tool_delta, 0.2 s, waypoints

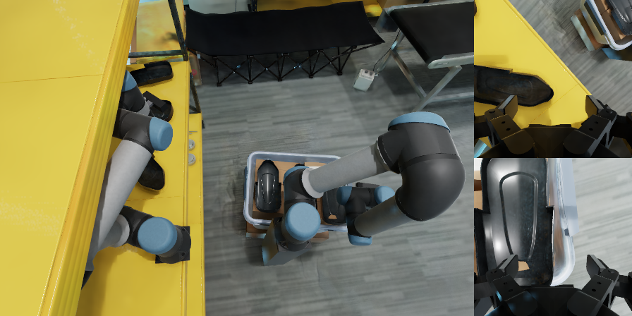R 549 1147 348, 4 98 17, 99 -2 -16, 85. L -320 726 478, 1 100 1, 80 0 -60, 85. Camera 1044, -2 88 48, 100 2 0

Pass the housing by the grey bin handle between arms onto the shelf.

R501499511500500499460 L500500500
